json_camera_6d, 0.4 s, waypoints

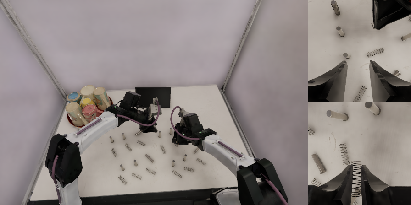R 109 195 850, -39 11 91, 92 8 38, 14. L 8 122 819, 85 32 43, 6 74 -67, 36. Camera 859, -3 -66 -75
{"right": {"position": [0.109, 0.195, 0.850], "rotation": [0.026, -0.991, 0.135, 0.921, 0.077, 0.382], "gripper": 0.014}, "left": {"position": [0.008, 0.122, 0.819], "rotation": [0.531, -0.594, -0.604, 0.058, 0.737, -0.673], "gripper": 0.036}}

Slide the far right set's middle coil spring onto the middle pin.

{"right": {"position": [0.108, 0.162, 0.844], "rotation": [0.359, -0.876, 0.322, 0.876, 0.435, 0.209], "gripper": 0.000}, "left": {"position": [0.008, 0.122, 0.819], "rotation": [0.531, -0.594, -0.604, 0.057, 0.737, -0.674], "gripper": 0.037}}
